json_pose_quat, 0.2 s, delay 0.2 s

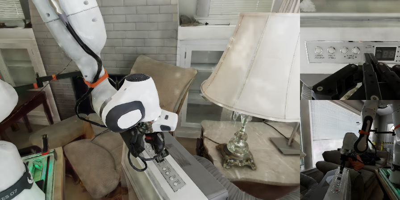R 463 -29 296, 21 -1 -98, -4 100 -2, 0. Camera 240 -461 793, 35 82 -46, 91 -41 -2
{"arm": {"position": [0.463, -0.029, 0.296], "rotation": [0.103, -0.022, 0.994, -0.006], "gripper": 0.000}}

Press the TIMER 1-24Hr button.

{"arm": {"position": [0.465, -0.083, 0.283], "rotation": [0.099, -0.026, 0.995, -0.011]}}
